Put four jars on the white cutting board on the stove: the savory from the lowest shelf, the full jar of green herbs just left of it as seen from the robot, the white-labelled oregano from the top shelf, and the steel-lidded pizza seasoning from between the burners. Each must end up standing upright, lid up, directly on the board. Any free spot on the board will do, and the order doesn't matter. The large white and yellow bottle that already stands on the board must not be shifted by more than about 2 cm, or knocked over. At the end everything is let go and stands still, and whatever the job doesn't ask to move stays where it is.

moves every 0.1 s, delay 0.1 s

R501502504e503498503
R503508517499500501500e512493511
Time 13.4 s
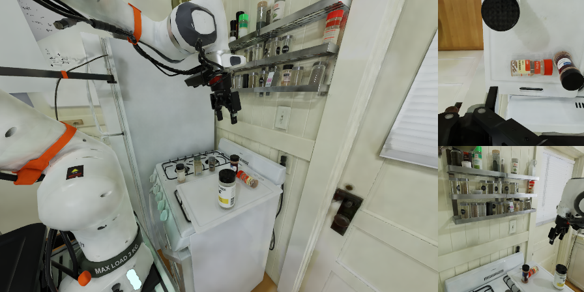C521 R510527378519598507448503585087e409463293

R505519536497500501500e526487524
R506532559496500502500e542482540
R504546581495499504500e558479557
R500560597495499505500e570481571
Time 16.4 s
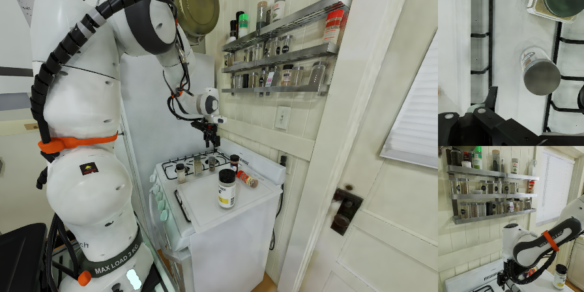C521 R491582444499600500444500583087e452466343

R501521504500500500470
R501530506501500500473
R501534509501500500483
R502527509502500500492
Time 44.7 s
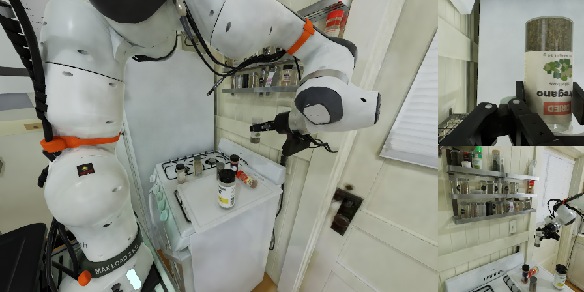C521 R538536395447530579417503444043e467466328

R487539489500497504490
R486541489499497503490
R484544488499498503490
R487538490499498503490
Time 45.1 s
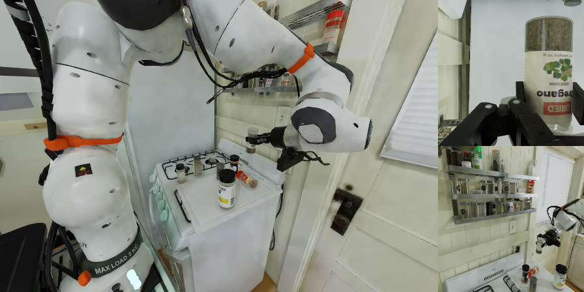C521 R534546392445527579418503442043e470468330

R489541491498498503490
R491545492498498502490
R491550492497499502490
R494544493497499502490
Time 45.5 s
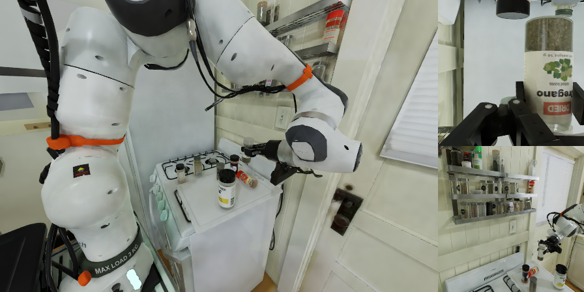C521 R530557390444525579419502442043e473470332

R495546494497499501490
R497547496497499501490
R498551497497499501490
R499544498497500501490
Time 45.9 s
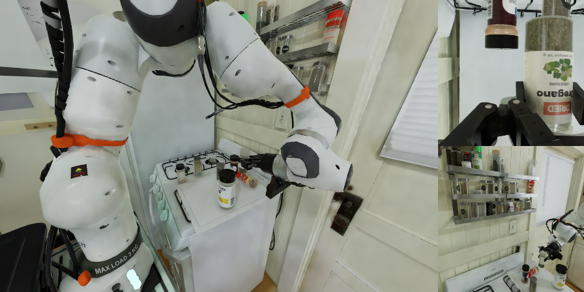C521 R527569389444525579419502442043e477473335

R501542498
R502538498
R503534498
R503529498
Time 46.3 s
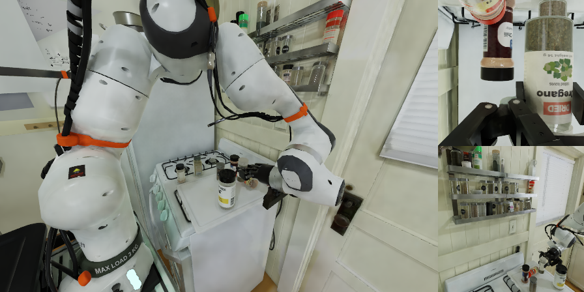C521 R526579388444525579419502442043e481477337

R503526499e516512497
R504523499e515511496
R504520499
R504518498498498501490
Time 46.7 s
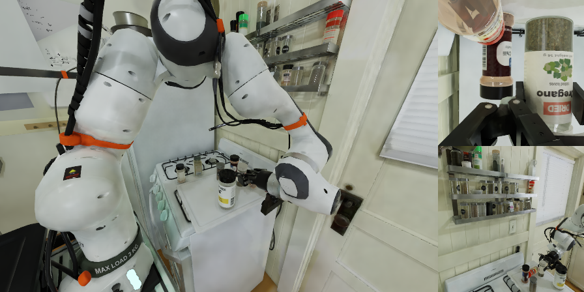C521 R526584388445525580418502443043e483479337

R504517498497498501490
R505518499497498501490
R505519499497498501490
R505516499497498501490e512509495
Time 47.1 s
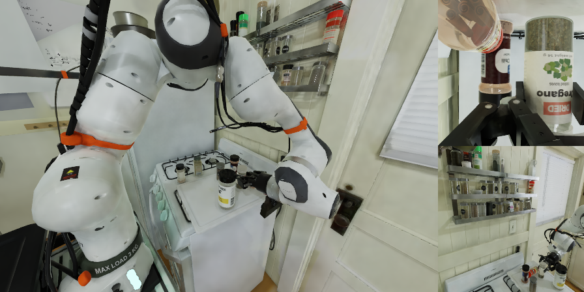C521 R526587388445525579418502442043e485481337

R506513500497499501490e511507494
R506510499497499501490
R505508497497498501490
R504507497497498501490
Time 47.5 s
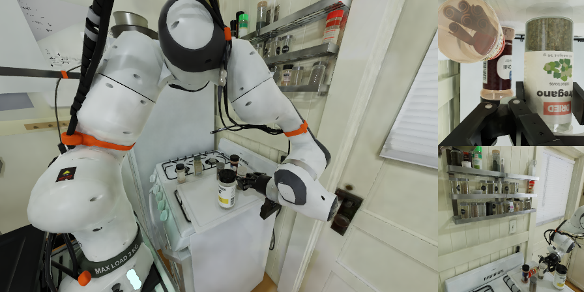C521 R526588388445525580418502443043e486481336

R503507498497497501490
R502507497497497502490
R502506498497498502490
R501504498497499502490
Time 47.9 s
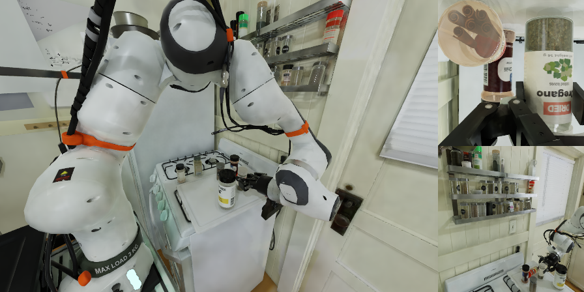C521 R527590388444526579419502442043e487482336

R500502499
hold
hold
hold
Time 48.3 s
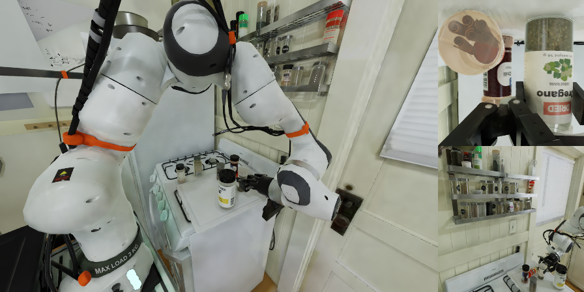C521 R527590388443526578419499441043e488483336

hold
R500499500501500500518
R500499500501500500518
R500499500501500500518
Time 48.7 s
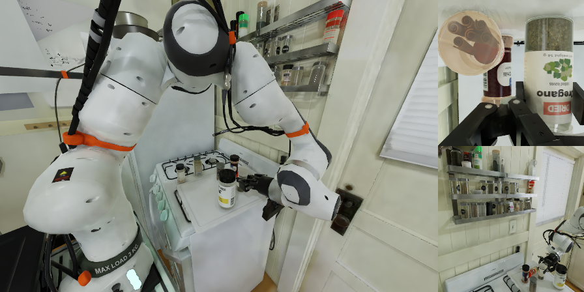C521 R527590388443526578419499441048e488483336

R500499500501500500512
hold
hold
hold
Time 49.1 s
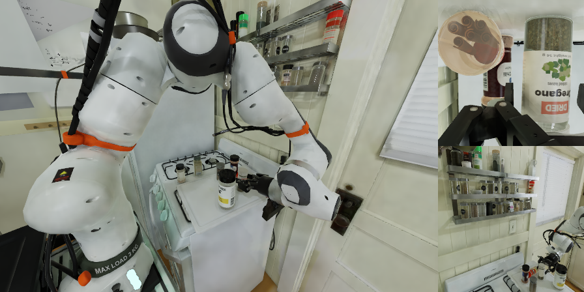C521 R527590388443526578419499441061e488483336

hold
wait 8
R503494497
R506488493
R511478486
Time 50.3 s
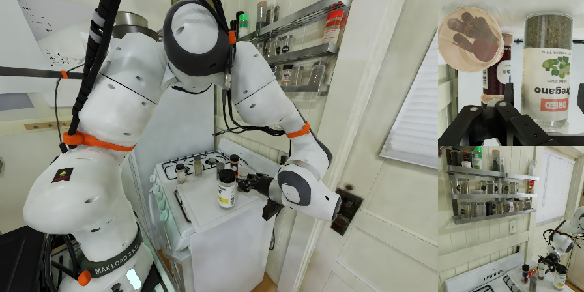C521 R528589388443525578419500441061e488483335

R514469479
R517451475498501500500
R519436475497503500500e476470471
R518424482496509500500e460459465
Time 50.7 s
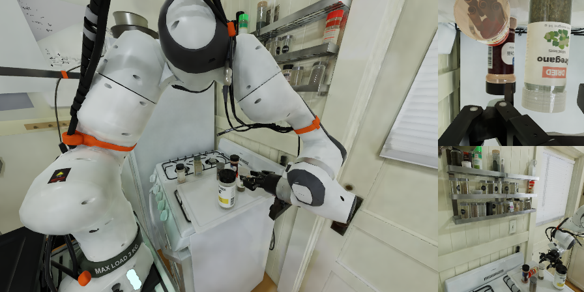C521 R533580382444524579419502442061e486480331

R516417488496516500500
R510417496495521500500
R505421502494526500500
R502428508494529500500
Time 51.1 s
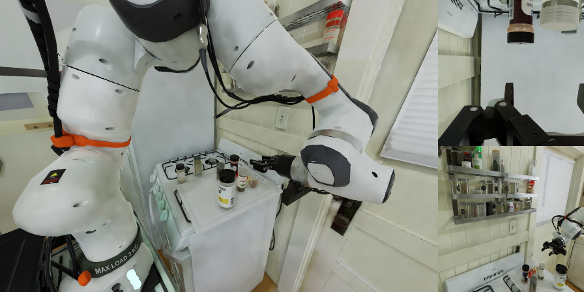C521 R542557379457528586411502454061e474469322

R498432511495530500500
R495438513494530501500
R492443514494530501500
R491447515493530502495
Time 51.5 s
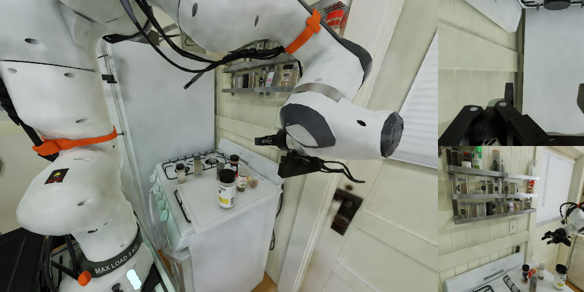C521 R546538382482535592402502480061e452460312

R490450515492530502495
R489453516491529503495
R489456515491528503500
R489460515490527503500
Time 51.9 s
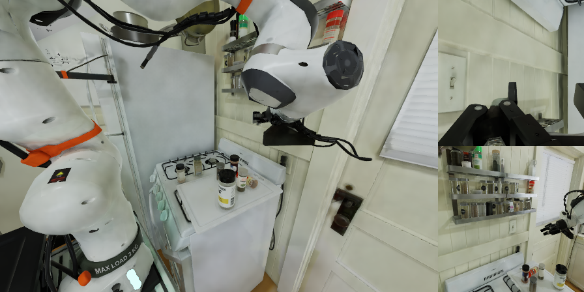C521 R547521388507543590400501507055e431458304

R490464514489527504500
R491465514490528504500
R493466514490528505500
R494466515492529504500
